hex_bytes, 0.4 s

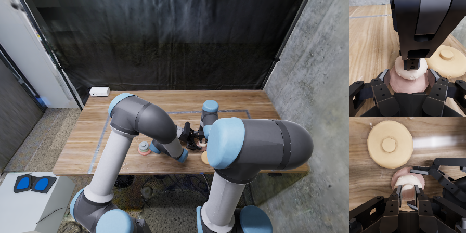R 177 863 594, 0 100 -1, -100 0 7, 20. L 162 902 598, 86 50 -13, -15 0 -99, 63. Camera 930, 0 74 68, 100 0 0

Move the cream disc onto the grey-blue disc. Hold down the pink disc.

801800785800800800FFF89A7F87AB8017FA7FA004
